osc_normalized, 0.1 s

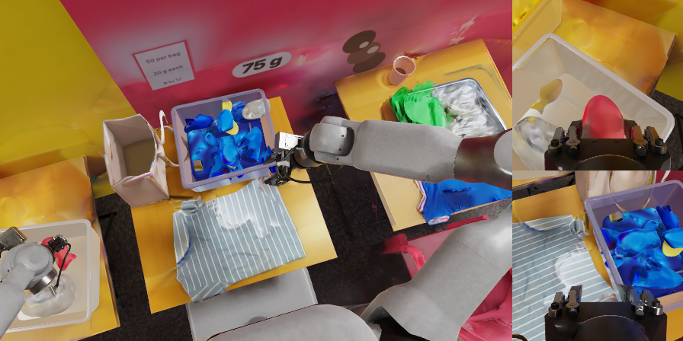R 433 -138 263, 15 43 -89, 95 -32 1, 52. L 411 495 164, 31 24 -92, 50 -86 -6, 55. Camera 141 -29 1256, 29 -8 -95, -27 -96 0

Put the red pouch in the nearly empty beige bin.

[0.090, 0.141, -0.034, -0.038, 0.003, 0.053, -0.16, 0.001, 0.051, -0.159, 0.006, -0.008, 0.007, 0.68]
